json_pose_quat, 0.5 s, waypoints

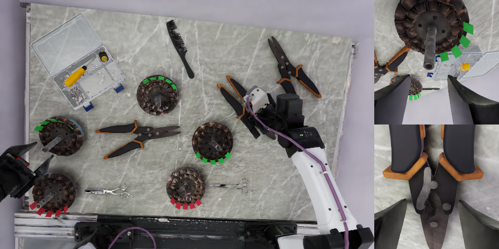R 428 -214 19, 23 26 -94, 72 -70 -2, 69. L 313 445 157, 21 -4 -98, 69 72 12, 50. Camera 477 96 804, -10 -8 -99, 5 -100 8
{"right": {"position": [0.428, -0.214, 0.019], "rotation": [0.079, -0.907, -0.382, -0.157], "gripper": 0.069}, "left": {"position": [0.313, 0.445, 0.157], "rotation": [0.107, 0.375, 0.921, 0.021], "gripper": 0.050}}

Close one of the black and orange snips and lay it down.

{"right": {"position": [0.447, -0.197, 0.023], "rotation": [0.065, -0.914, -0.368, -0.160], "gripper": 0.070}, "left": {"position": [0.314, 0.445, 0.157], "rotation": [0.108, 0.375, 0.921, 0.022]}}
